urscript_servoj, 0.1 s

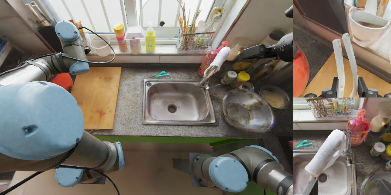R joints -73 -54 -110 -77 83 15, 376 -369 609, 52 1 -85, 0 -100 -1, 88. L joints -72 -97 -114 -28 103 -11, 603 428 390, 43 37 -82, 56 -83 -8, 31. Camera 51 -1 941, 44 2 -90, 2 -100 -2
servoj([-1.2671, -0.9359, -1.9224, -1.3457, 1.4431, 0.2642]) # right
rq_move(0) # right
servoj([-1.2583, -1.6899, -1.9883, -0.4899, 1.8026, -0.1969]) # left
rq_move(165) # left

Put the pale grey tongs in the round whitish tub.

servoj([-1.3715, -1.7635, -1.8712, -0.2723, 1.8307, -0.4136]) # left
rq_move(254) # left
